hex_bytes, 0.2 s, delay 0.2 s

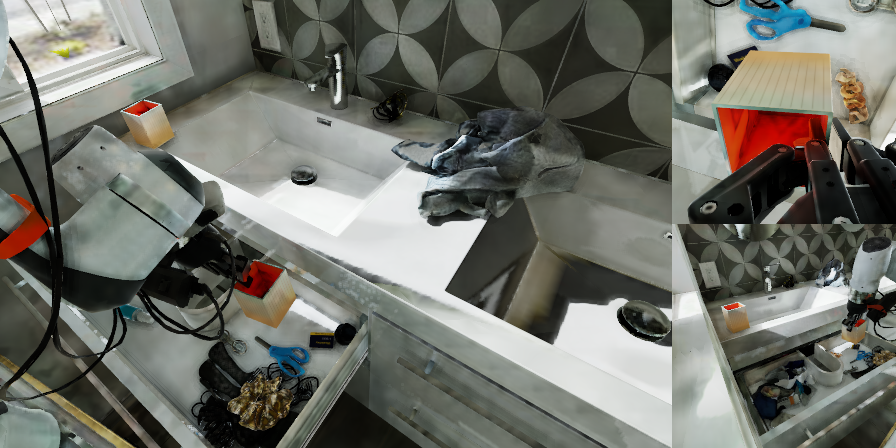R -196 524 390, 35 93 12, -86 27 44, 7. Camera 444, -4 71 71, 100 5 0

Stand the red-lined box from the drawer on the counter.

800800800800800800E9C
